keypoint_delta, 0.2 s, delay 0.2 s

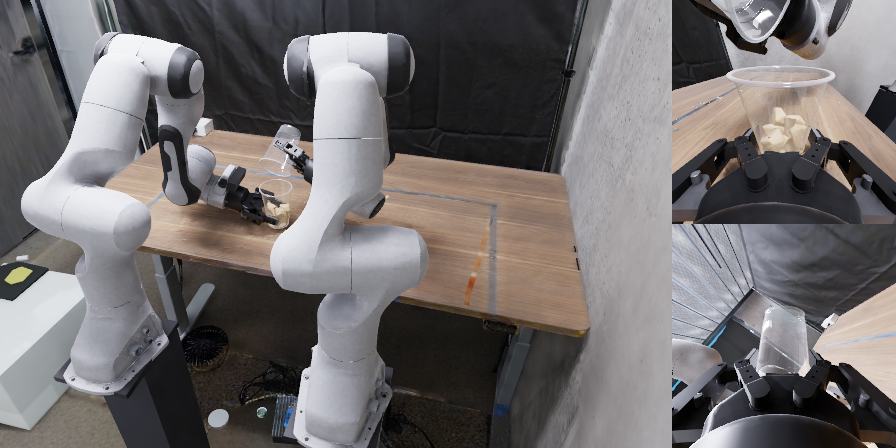R -148 647 1236, -77 -18 61, 22 83 52, 77. L -166 826 1190, 94 29 -17, -18 0 -98, 75. Camera 863, 0 59 81, 100 0 0

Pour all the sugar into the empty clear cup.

R499509499500499496494491495 L500500500500500500500500500
